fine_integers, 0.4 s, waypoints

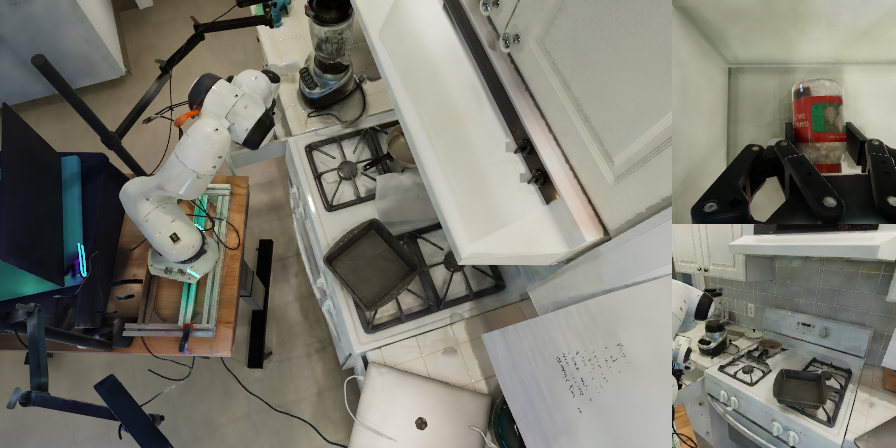R 89 504 -153, -40 -14 -91, -33 95 0, 46. Camera 457 -399 1404, -1 34 -94, 100 2 0
8927,50368,-15270,4490,-26741,956,4576

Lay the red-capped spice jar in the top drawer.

8739,50153,-15254,4476,-26768,952,503
